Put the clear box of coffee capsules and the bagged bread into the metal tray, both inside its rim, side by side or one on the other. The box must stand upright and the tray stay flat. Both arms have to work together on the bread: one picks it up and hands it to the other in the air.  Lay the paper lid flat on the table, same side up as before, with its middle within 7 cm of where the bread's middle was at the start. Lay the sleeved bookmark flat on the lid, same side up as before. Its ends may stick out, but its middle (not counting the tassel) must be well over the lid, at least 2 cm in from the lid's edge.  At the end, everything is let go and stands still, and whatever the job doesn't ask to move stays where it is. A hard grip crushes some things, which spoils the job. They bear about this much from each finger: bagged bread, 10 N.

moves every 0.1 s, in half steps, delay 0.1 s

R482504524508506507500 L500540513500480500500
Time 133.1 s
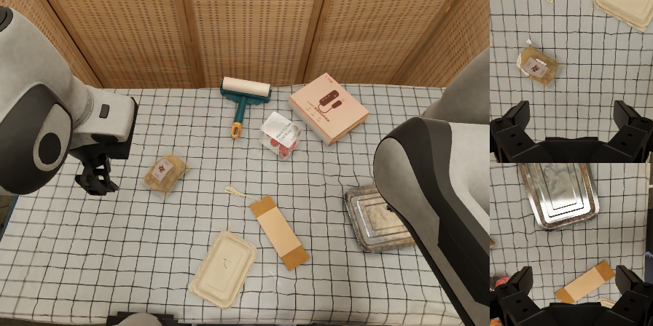C566 R569637300501600499490499401085e560551183 L440634309501600502497502400085e436551190

R464508549514514512500 L499580527500460500500
R447514569519520519500 L500620538498442499500
R435522578520522522500 L499648543494436499500
R428530582519524524500 L501660544492432498500
R427534583518524526500 L502660547490430497500
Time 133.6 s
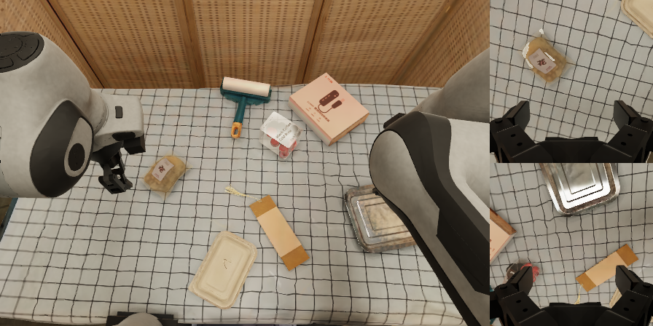C566 R564636310493599512481510402085e560550185 L440647315500600505524504403085e437548198

R430536583518524526500 L502656547491430495500
R432534584519524524500 L504654548493430496500
R434532580517524523500 L504652548493430496500
R435532578517522523500 L505652546493430496500
R438530571509516516500 L505642546493436496500
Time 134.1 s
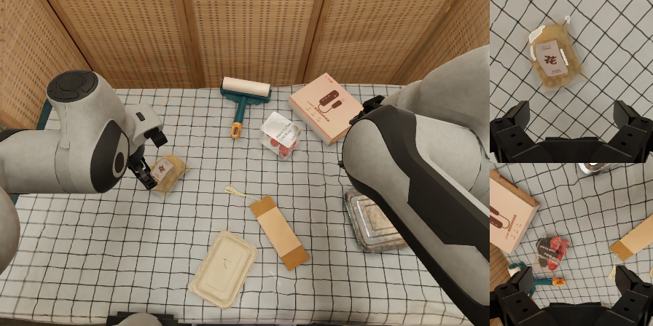C566 R552638325481594528466521408085e562547194 L439673323499600503563503422085e440544224

R443530567504510509500 L503634549495442497500
R458526548499506506500 L500614546495462497500
R471516537498504504500 L499598540496478500500
R482512524 L498566529496492500500
R489508517 L498540520
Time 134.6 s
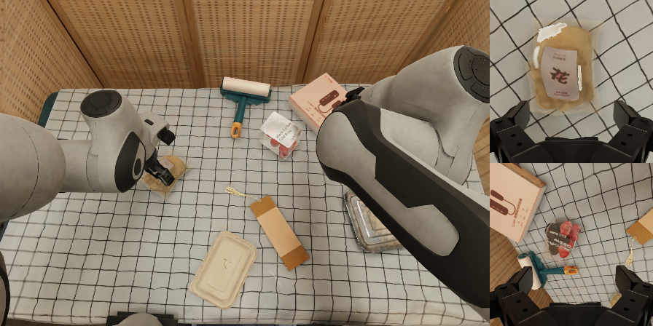C566 R545641333479592533461523411085e563545202 L440692329501600501582500443085e437546248

R490508510 L498520512
R490508510 L495508509
R491508509 L495506504
R492508507 L496506503
R494506506 L497508501
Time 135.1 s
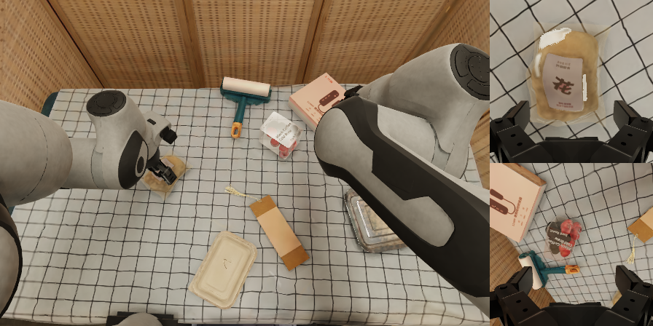C566 R545642334478592533460522411085e563544204 L440696331502600500583499444085e436548254

R496502503 L500508500
L502506501
L502506501
R501496498 L501504503
R502498496
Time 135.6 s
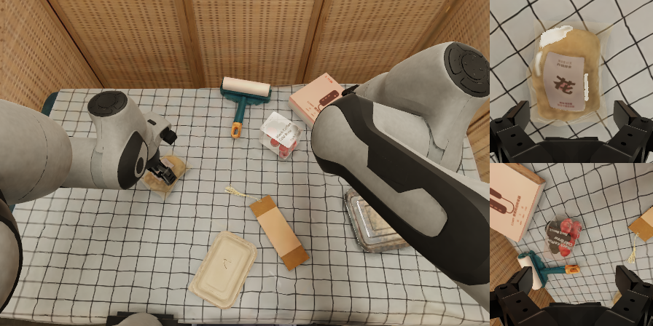C566 R544643336478592532459521411085e562544206 L440697331501600500583499444085e436549255

R502498496
R502498496
R502498496
R502498496
R502498496
R502498496
R502498496
R502498496
R502498496
R502498496
R502498496
R502498496
R502498496
R502498496 L498518504500496500500
R502498496 L497534510500494500500
R502500496 L496546511500492500500
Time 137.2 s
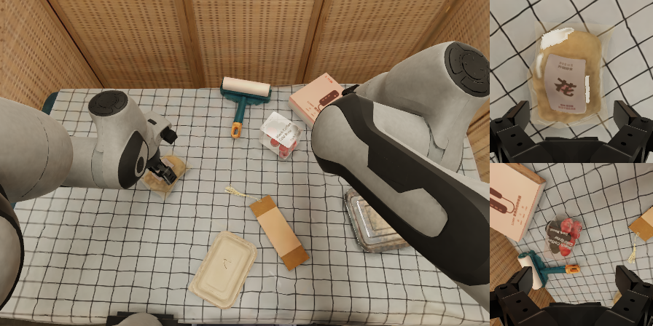C566 R544643336478592532459521411085e562544206 L440698332501600500583499444085e436549256

R502500496 L496542511
R502502496 L497542510
R500502496 L497538510
R500502496 L497534510
L498528508
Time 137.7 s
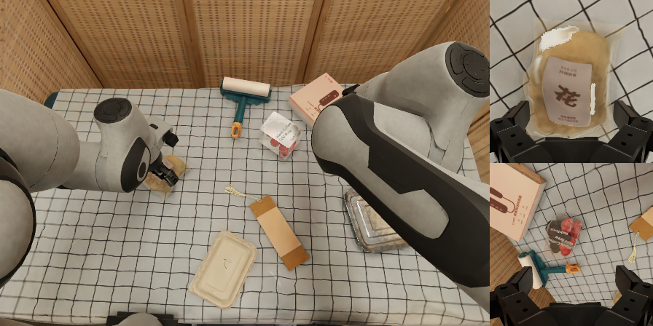C566 R544642335478592532459522411085e562544206 L439704332501600500585499447085e435552262

L499526506
L500524504
L501524503
L500524500
L502520501
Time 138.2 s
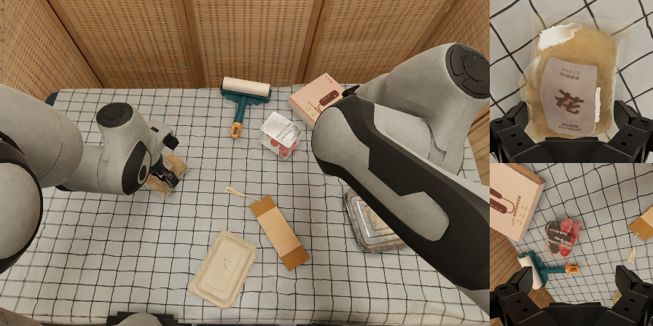C566 R544642335478592532459522411085e562544205 L439708332501600500585499447085e434553265

L501516503
L503510504
L502508505
L502506505
L502506505
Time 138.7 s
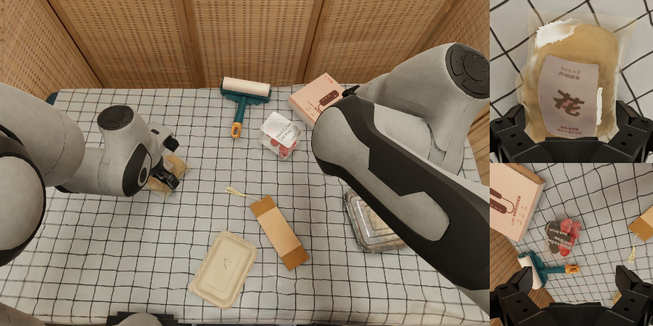C566 R544642335478592532459522411085e562544205 L439709332501600500585499447085e434554267

L502506505
L503504504
hold
hold
hold
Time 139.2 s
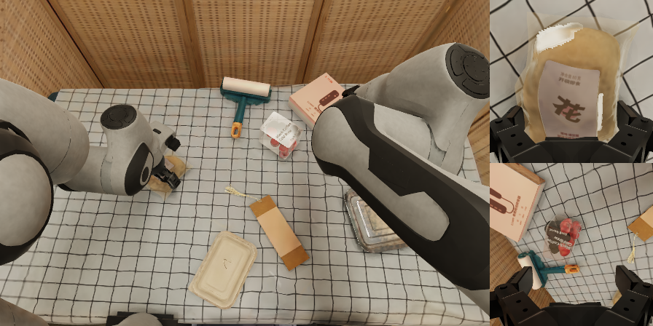C566 R544643335478592532459521411085e562544205 L439710332501600500585499447085e434555268

hold
hold
L498498499500500500491
L498498499500500500491
L498498499500500500492
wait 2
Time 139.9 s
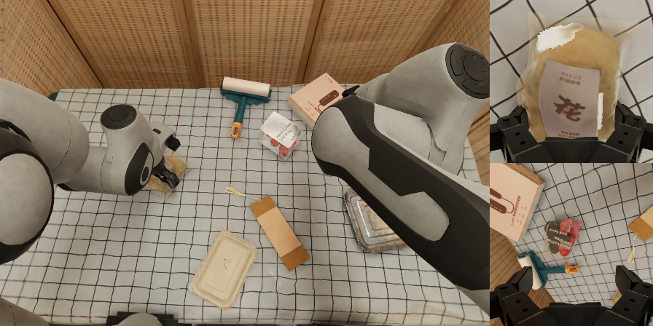C566 R544643335478592532459521411085e562544205 L439710333501600500585499447076e434555268

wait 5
L499474497
L499452497
L505430498
L512414495
R483518493499496511500 L533412490500520500500
R467536485500492521500 L550418484499540497500
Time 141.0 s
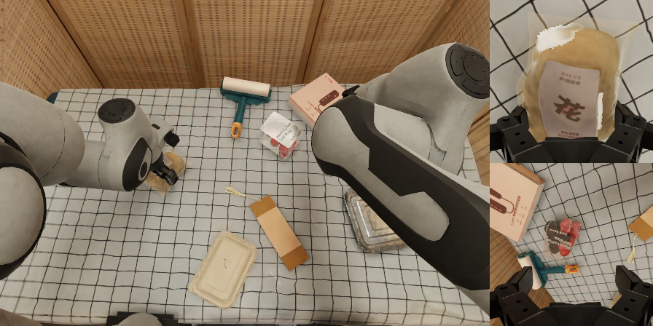C566 R544643335478592532459521411085e563544205 L439704334500600500584500446076e435553264

R452554479500488530500 L570432476499558497500
R448568474499486531500 L582446470497566496500
R446576478502488530500 L590456465497570496500
R449580481501488528500 L595460463497572496500
R450584484502488526500 L597460464497574496500
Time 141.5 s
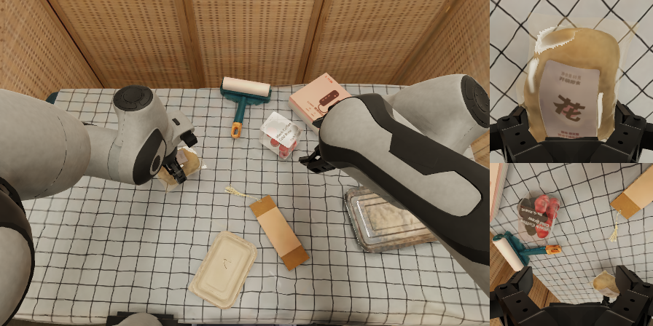C566 R534649329456585530461512409085e567544207 L452695334499600501559501419076e439549255

R453586486500488525500 L597458464497574496500
R457588488500490525500 L594456465496576498500
R457588488498490524500 L593454467498574499500
R456588485498488524500 L594454469498574499500
R454588484498486524500 L595454472497574496500
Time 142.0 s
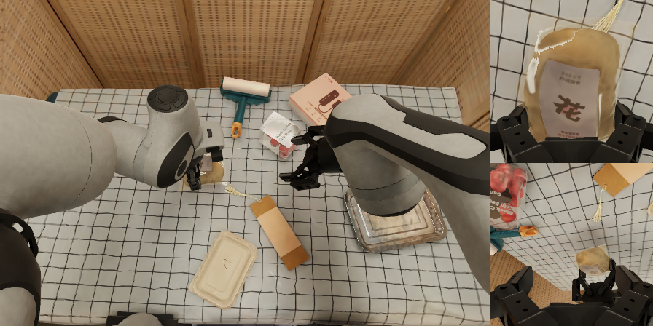C566 R523659325437572527466505406085e569544217 L469691330499600501515501401076e443547251

R456588485499488522500 L593454475496570498500
R457588488498488520500 L590456476496564498500
R461586492499492511500 L585458478496544498500
R463586493 L579460479497526496500
R477568501 L553468481496512495500
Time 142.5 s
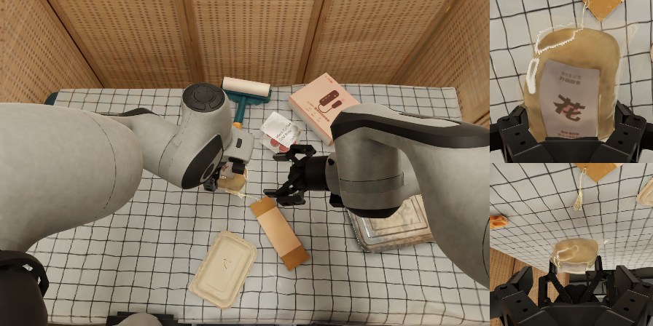C566 R515668320424560523471500404085e565544228 L483686328499600501479501402076e446547248

R486552504498498495500 L532474483495506497500
R495538509499498493500 L515480485495502497500
R500530512499498493500 L508482486
R501528510499498493500 L508484486
R502530508499498493500 L508484486
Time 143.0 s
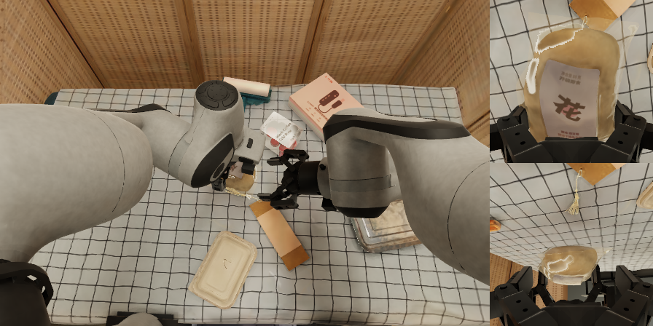C566 R512673319423560522472499404085e561545234 L489684327499600501474500403076e447547247

R502530505498498495500 L509484487
R503526504 L507486490
R501518503 L506492494
R501508503 L502498496
L499502497
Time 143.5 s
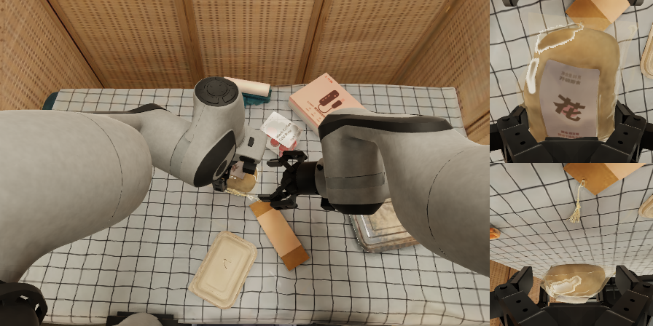C566 R512678320424562521473499404085e559545237 L490682326500600499474499404076e447546245

R500492500 L497506496
R501490498 L497506496
R501490498 L496506498
R502492496 L496506498
R502492496 L498504499
R502492496 L498504499
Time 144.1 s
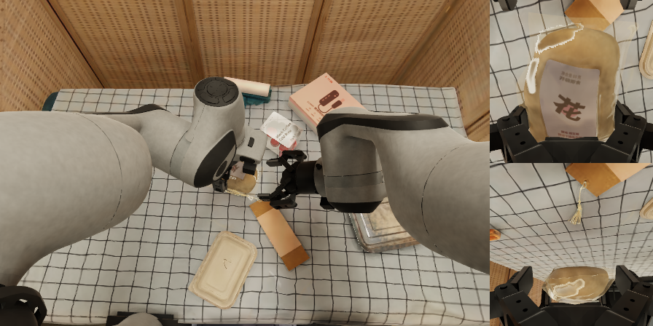C566 R512678320424562521473499404085e559546238 L490682325500600499474499404076e447546245

R502492496
R502492496
R502492496
R502492496 L500500504
R502494496 L500500504
R503498495 L500500504
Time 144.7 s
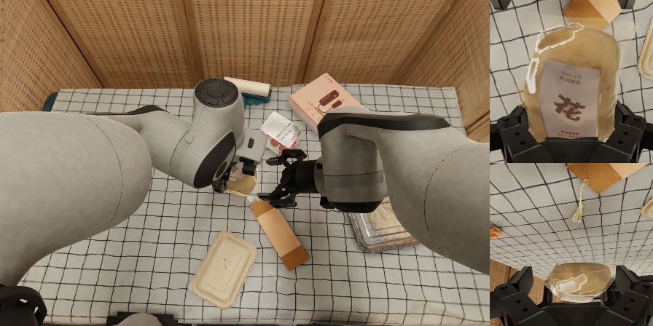C566 R511677320424562521473500404085e559545238 L490682325500600499474499404076e447546245

R503500495 L500500504
R503502495 L501502503
R504502497
hold
hold
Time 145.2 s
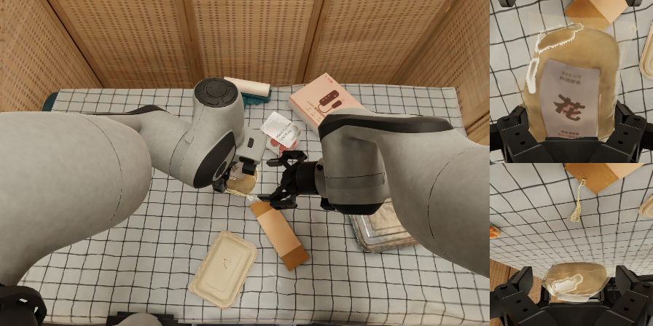C566 R512677319424562521473499404085e559545237 L490682325500600499474499404076e447546245

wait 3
R497518501
R497536501
R493546501
R488556500
R479552505
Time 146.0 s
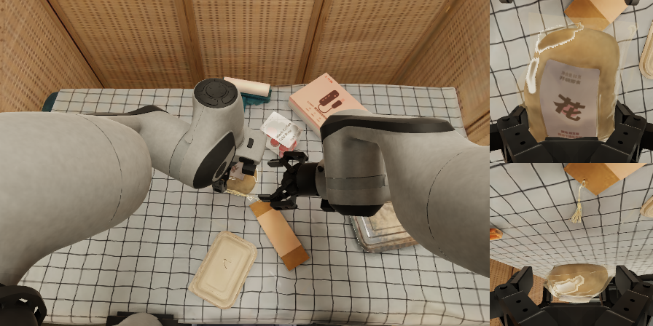C566 R512678319424561523470499404085e559545237 L490682325500600499474499404076e447546245

R468542508
R461532513
R455522519
R455520521
R456520522
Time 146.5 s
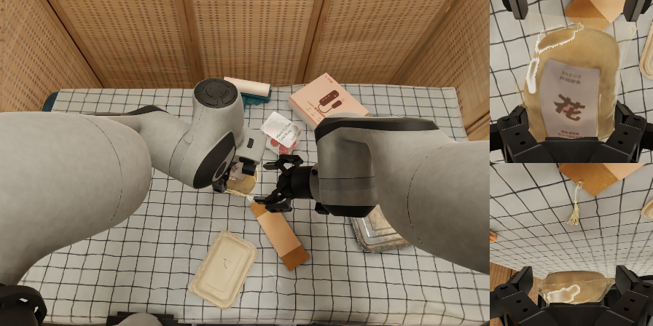C566 R509680319424561523471499404085e557546240 L490682325501600499474499404076e447546245

R457524520
R459526521498498495500
R459526521498498495500
R456526522498498495500
R456524522496498495500
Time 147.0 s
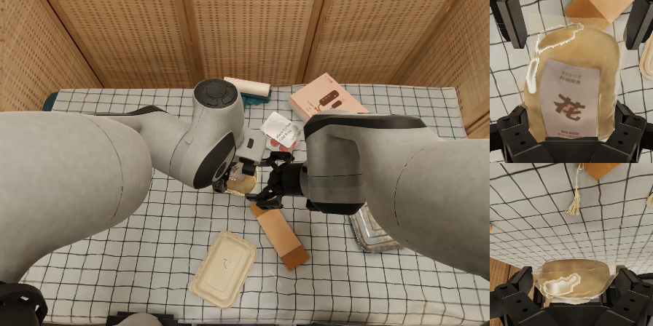C566 R503679321423560523471500404085e555546240 L490682325501600499474499404076e447546245

R456526522496498495500
R456526522496498495500
R455526521496498495500
R463528518496500495500
R471528516496500495500
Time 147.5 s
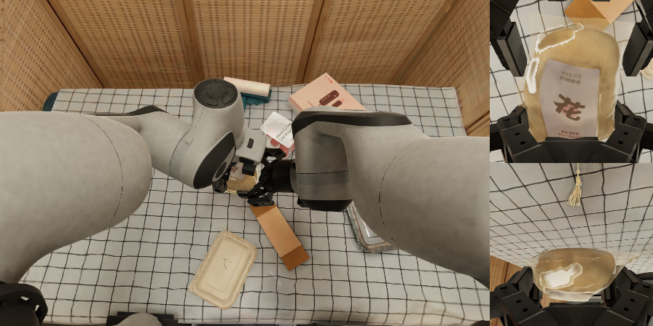C566 R498678322423560523472501404085e554547241 L490682325501600499474499404076e447546245

R479530514496500495500
R483530514495500497500
R484528512495500497500
R484528512
R485528510
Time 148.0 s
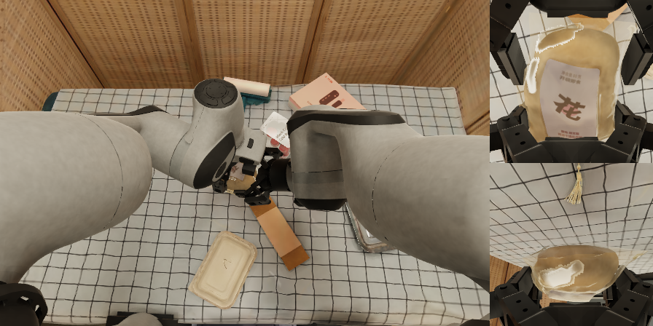C566 R497678323424560523472501404085e552547242 L490682325501600499474499404076e447546245

R487526507
R494520503
R500510500
hold
R503490499
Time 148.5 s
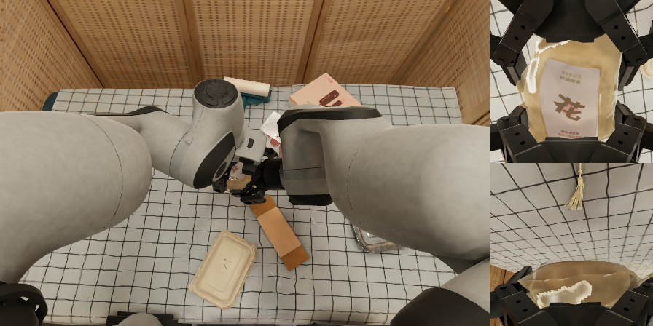C566 R495683324425562521472499404085e549549246 L490682325501600499474499404076e447546245

R503488499
R504488497
R504488497
R504488497
R504488497
R504490497
R505490496
R505494496
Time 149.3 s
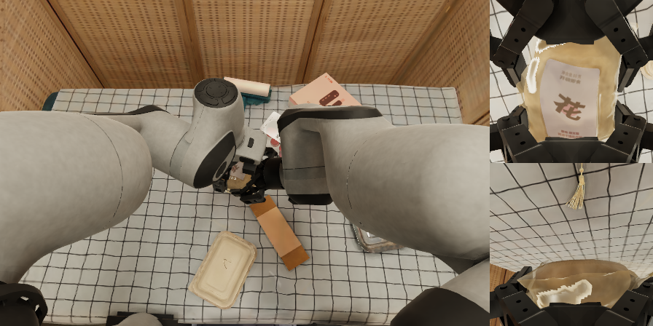C566 R495682325424562521472499404085e549549246 L490682326501600499474500404076e447546245

R506496494
R506498494
R505500496
R502502496
R499504497
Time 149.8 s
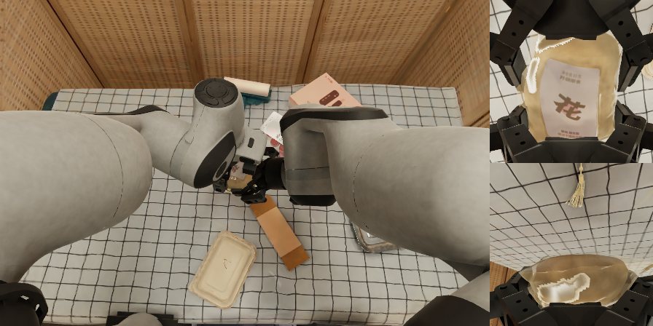C566 R495681324424562522472499404085e550548245 L490682325501600499474499404076e447546245

hold
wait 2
R498502499500498500492
R498502499500498500492
R498502499500498500493
hold
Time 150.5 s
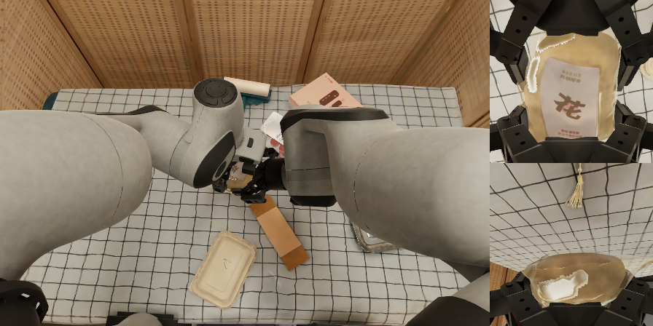C566 R495681324424562522471499404077e550548244 L490683325501600499474499403076e447546245

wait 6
L500498500502502501509
L500498500502502501509
L500498500502502501508
hold
L496498503
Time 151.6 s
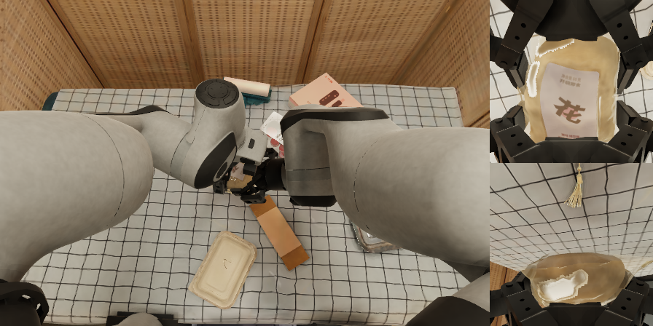C566 R495681324424561522472499404078e550548244 L490683325500600499473499404085e447546245

L496498503
L496498503
L496498503
L496498503
L496498503
L478476506
L462454511
L444434515
R500504500 L436418517
R524506493 L429414518
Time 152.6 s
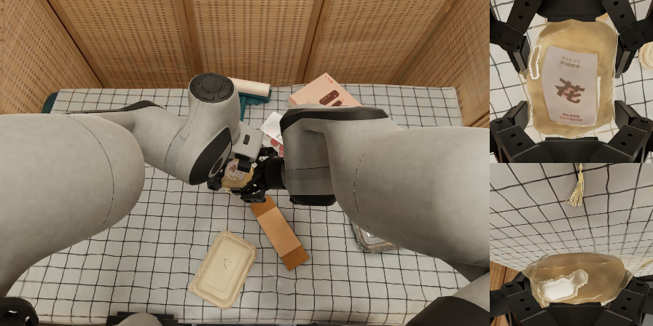C566 R495681324424561522472499404078e550548245 L485678327499600500473500404085e446545242

R545504488 L430416512497500494500
R566500483501498498500 L414428515497504494500
R579496481502494501500 L398438520495508493500
R582492479504480500500 L390446522495510493500
R582486479507466499500 L389452524495510493500
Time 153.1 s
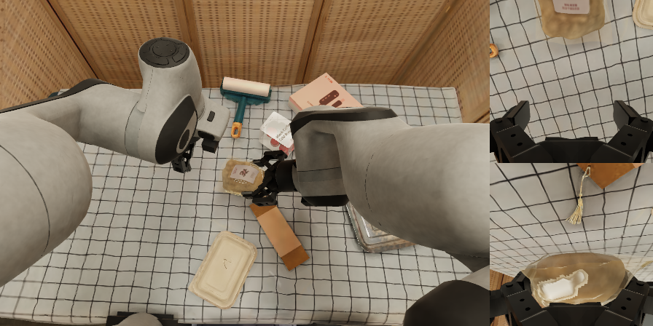C566 R503684322425564518476499403078e552548246 L467664332497600502470501405085e443544231

R579484479509458500500 L412460520495508493500
R577484485510454499500 L431466515495506493500
R573486492510454499500 L467478507495504493500
R573492496511452497500 L491488500497502494500
R571498500511450497500 L506496497497502494500
